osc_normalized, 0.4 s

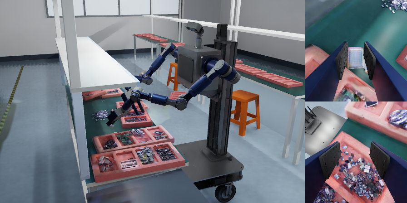R 395 -97 97, -29 51 -81, 87 50 0, 50. L 634 4 91, 41 -55 -73, -80 -60 1, 26. Camera 940 1678 857, -32 -88 -34, -94 34 0

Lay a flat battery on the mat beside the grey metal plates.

[-0.107, -0.055, -0.002, 0.023, 0.016, 0.156, -0.16, 0.063, -0.050, -0.079, -0.001, -0.014, 0.047, 0.72]
